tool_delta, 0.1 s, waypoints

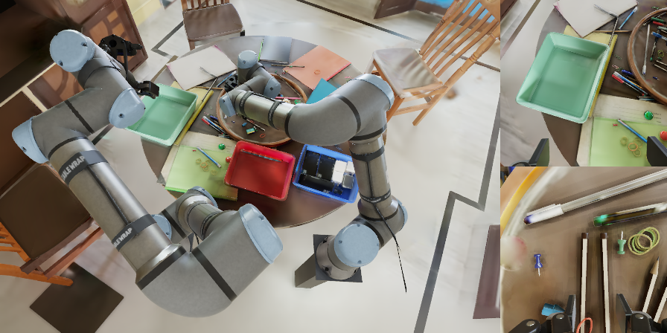R -7 989 808, 0 100 1, 56 0 83, 41. L -327 624 582, 2 89 46, 100 1 -6, 87. Camera 1017, 1 88 48, 100 -1 0

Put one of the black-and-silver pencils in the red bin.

R499500515500499500499
